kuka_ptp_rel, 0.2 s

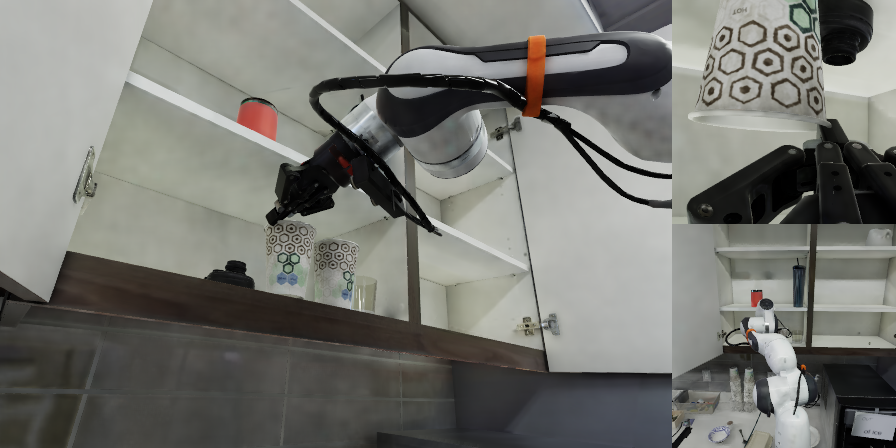R joints 18 3 2 -76 -1 139 -3, 696 241 786, 82 27 -51, -35 94 -5, 2. Camera 207 505 542, 72 -57 40, -63 -77 4

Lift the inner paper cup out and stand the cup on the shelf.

PTP_REL {A1 -0.24, A2 -0.05, A3 0.25, A4 -0.06, A5 -0.03, A6 0.02, A7 0.03}
GRIP(0.0)
